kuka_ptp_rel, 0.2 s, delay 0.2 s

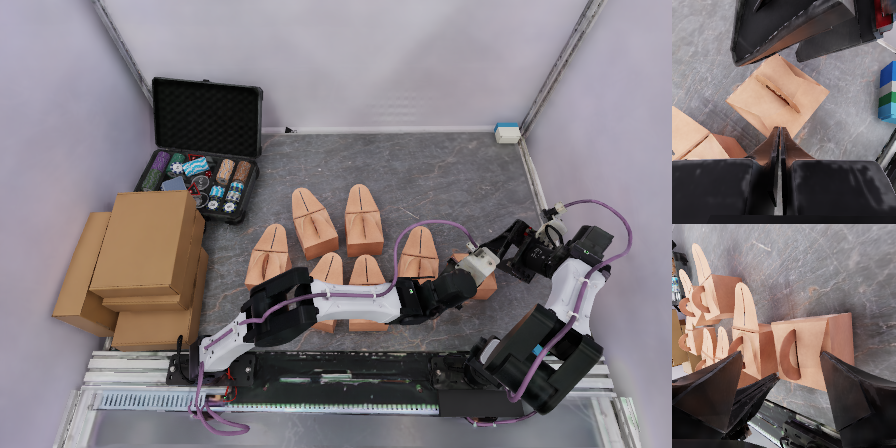R joints -42 70 44 -44 -50 -8, 242 -346 138, 67 43 -61, -12 -74 -66, 83. L joints -78 130 98 4 -25 -12, 193 -285 110, 58 -69 -44, -77 -64 0, 0. Camera -139 -8 952, 50 3 -87, 2 -100 -2

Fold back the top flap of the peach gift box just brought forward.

R: PTP_REL {A1 0.10, A2 0.08, A3 -0.04, A4 0.27, A5 0.04, A6 0.19}
R: GRIP(84.3)
L: PTP_REL {A1 0.00, A2 0.25, A3 -0.63, A4 0.84, A5 0.01, A6 0.01}
